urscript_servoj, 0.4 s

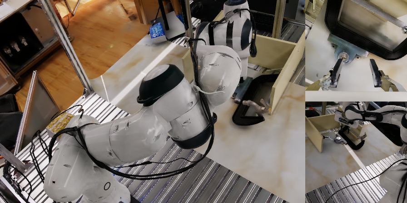R joints -59 64 70 -89 -67 106 124, 679 -131 128, 1 -8 -100, -83 -55 4, 55. Camera -80 -531 992, 40 54 -74, 63 -75 -20
servoj([-1.0266, 1.1257, 1.2245, -1.5569, -1.1719, 1.8423, 2.1671])
rq_move(79)

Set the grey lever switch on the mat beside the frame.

servoj([-0.9423, 1.1745, 1.1983, -1.4612, -1.1053, 1.8485, 2.3813])
rq_move(69)
